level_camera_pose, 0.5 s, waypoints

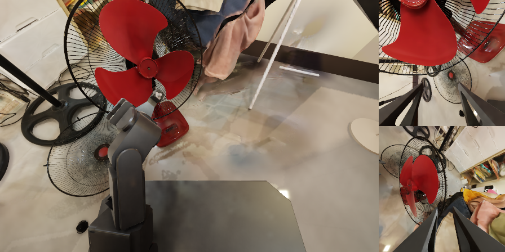R -57 88 494, -66 71 25, -24 -51 82, 30. L -182 373 247, -49 61 62, 64 73 -22, 70. Base. Camera 756, 0 87 50, 100 0 0
R486522373434571525476449582030 L455593312451561562564573478070 B500500500

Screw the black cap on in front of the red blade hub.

R486522374433570525477449583030 L433612285462582543585549480070
